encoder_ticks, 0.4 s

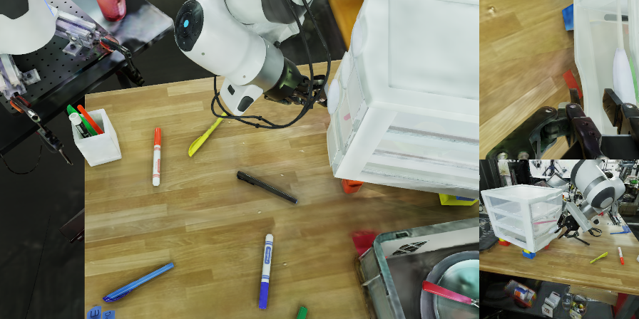R joints 1 38 25 -109 91 170 -13, 641 284 108, 39 58 -72, 74 27 62, 25. Camera 860 -186 777, -32 35 -88, 73 68 1
2055,2486,2330,807,3089,3980,1906,25

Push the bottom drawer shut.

2072,2498,2322,828,3050,3985,1953,25
